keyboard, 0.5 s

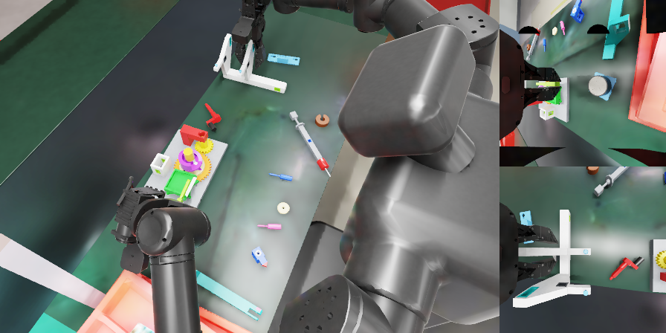R 2 822 919, 0 100 1, -94 0 34, 41. L -185 805 371, 19 84 50, -94 0 35, 12. Camera 886, 0 85 52, 100 0 0

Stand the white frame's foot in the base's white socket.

R> a1 x41 L> x12
